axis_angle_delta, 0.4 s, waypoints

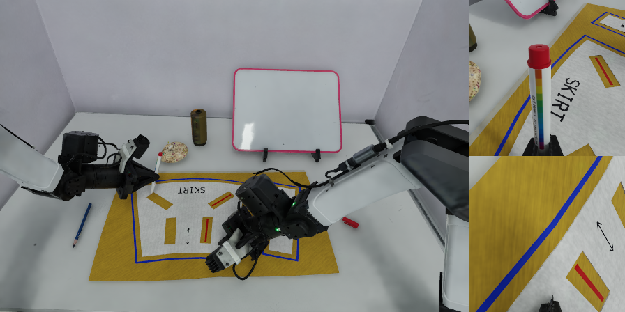R 221 -4 16, 24 60 -76, 56 55 62, 0. L 381 178 77, 43 -80 -41, -88 -48 2, 9. Camera -178 16 620, 76 -6 -65, -5 -100 4

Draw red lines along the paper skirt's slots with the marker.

right position: -0.2 -0.6 -0.8; rotation: -0.63 0.78 -0.02 2.4
left position: -1.8 -0.1 -3.0; rotation: 0.36 0.93 0.01 4.0; gripper: 0.0
